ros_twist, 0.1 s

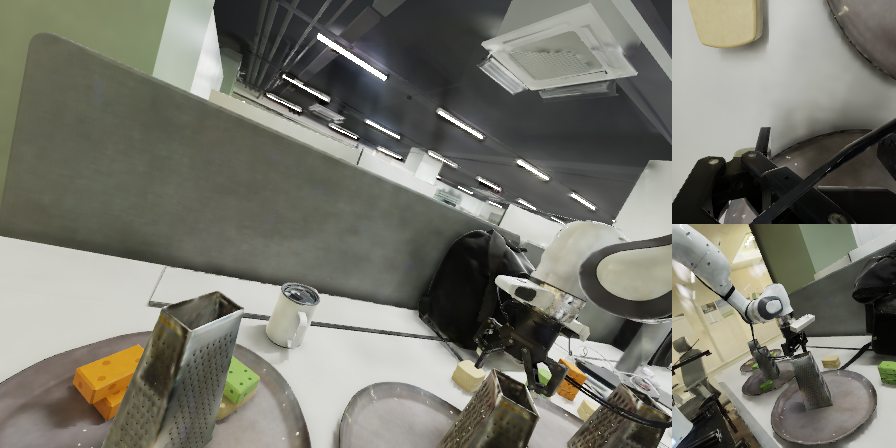R 564 -72 92, 1 6 -100, -99 -16 -2, 81. Camera 312 513 346, 88 -45 -16, -37 -86 36

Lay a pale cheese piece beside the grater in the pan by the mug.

twist: {linear: {x: 0.108, y: -0.094, z: -0.018}, angular: {x: -0.08, y: -0.01, z: 0.14}}
gripper: {position: 0.080}
